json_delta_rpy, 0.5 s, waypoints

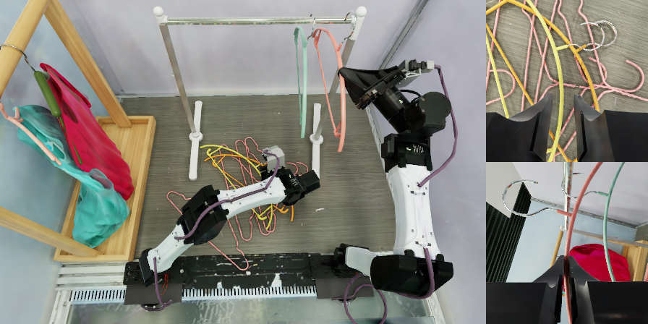R 365 -222 503, 81 55 21, 27 -2 -96, 7. L 292 -80 82, 75 25 -61, 31 -95 1, 28. Camera -86 28 947, 46 -2 -89, -3 -100 1

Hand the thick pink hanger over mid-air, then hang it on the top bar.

{"right": {"position": {"x": 48.0, "y": -1.6, "z": 4.7}, "rotation": {"roll": 0.0, "pitch": 0.0, "yaw": -0.1}, "grip": 0.00}, "left": {"position": {"x": -2.4, "y": 3.2, "z": -45.5}, "rotation": {"roll": -0.2, "pitch": 0.2, "yaw": -0.1}, "grip": 0.31}}
